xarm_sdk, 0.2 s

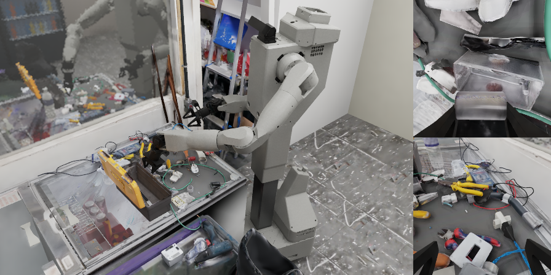R 451 -239 148, 94 1 -34, 1 -100 0, 89. L 751 39 69, 33 -15 -93, -51 80 -31, 47. Camera 976 1559 1307, -28 -78 -56, -94 34 0
right.set_servo_cartesian([451.4, -239.4, 148.3, 179.6, -70.2, 0.9])
right.set_gripper_position(844)
left.set_servo_cartesian([751.1, 38.8, 69.1, -161.6, 10.8, -144.2])
left.set_gripper_position(441)

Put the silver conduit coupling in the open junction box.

right.set_servo_cartesian([450.6, -240.4, 146.2, 179.6, -70.2, 0.9])
right.set_gripper_position(843)
left.set_servo_cartesian([748.0, 33.6, 53.9, -162.2, 10.5, -144.7])
left.set_gripper_position(373)
